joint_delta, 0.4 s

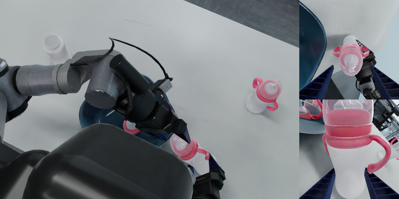R joints 13 -54 51 -131 46 37 -55, 271 -138 76, 78 37 -51, 61 -60 51, 60. L joints -43 42 -41 -120 74 69 15, 274 -51 178, 0 -66 -75, 14 -74 66, 81. Camera 90 -62 1037, 28 14 -95, 44 -90 0

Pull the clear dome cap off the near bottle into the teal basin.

R499500500500499501500460 L500461468533458489500459
